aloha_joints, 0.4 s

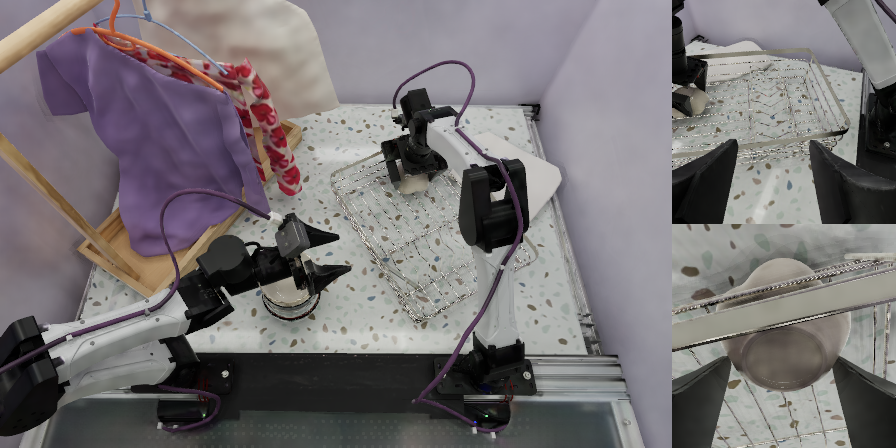R joints 14 131 109 -51 3 -1, 465 -193 47, 29 3 -96, 24 -97 5, 86. L joints -54 55 26 31 16 0, 169 -7 249, 35 -94 2, -94 -34 1, 60. Camera -164 0 952, 48 0 -87, 0 -100 0
[-0.934, 0.964, 0.447, 0.542, 0.281, -0.007, 0.69, 0.247, 2.279, 1.895, -0.891, 0.048, -0.015, 0.99]

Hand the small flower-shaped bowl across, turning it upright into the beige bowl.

[-0.934, 0.964, 0.447, 0.542, 0.281, -0.007, 0.70, 0.243, 2.256, 1.885, -0.863, 0.040, -0.014, 1.00]
